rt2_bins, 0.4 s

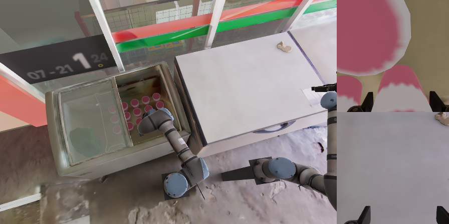R 378 -554 971, 50 3 -86, 4 -100 -2, 87. L 645 530 76, 8 42 -90, -98 19 1, 79. Camera 3 350 1839, 38 -6 -92, -15 -99 0

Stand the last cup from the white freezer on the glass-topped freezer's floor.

0 128 128 128 128 128 128 1 128 128 124 128 128 128 140
